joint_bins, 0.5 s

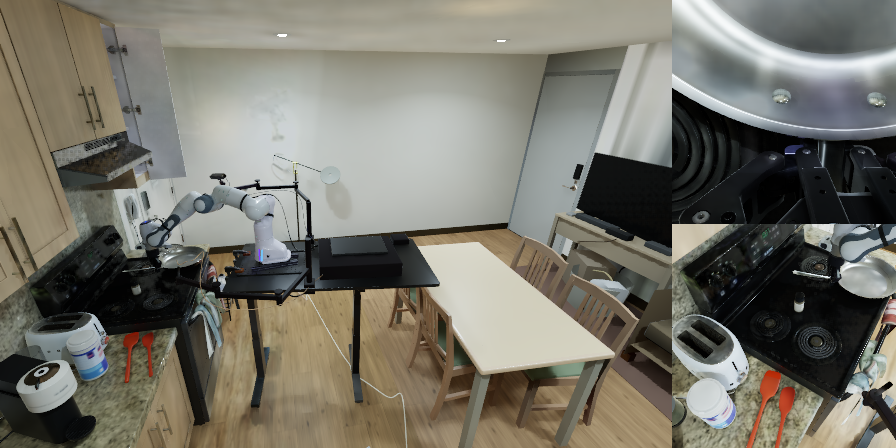R joints -17 75 12 -59 -17 134 -52, 742 -111 88, 0 0 -100, -76 65 0, 19. Camera -328 1776 1212, -6 -91 -40, -100 6 0

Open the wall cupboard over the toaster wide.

124 101 131 103 128 125 129 155
